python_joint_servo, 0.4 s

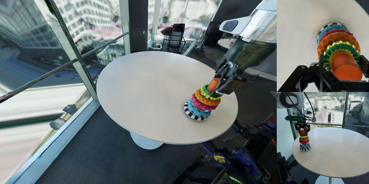R joints 13 -12 1 -149 1 138 -18, 412 109 152, 0 0 -100, -55 83 0, 63. Camera 346 470 378, 60 -34 -72, -48 -88 1
arm.servo_j([0.234, -0.203, 0.026, -2.602, 0.017, 2.403, -0.321])
arm.gripper.move(0.063)

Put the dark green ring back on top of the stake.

arm.gripper.move(0.081)
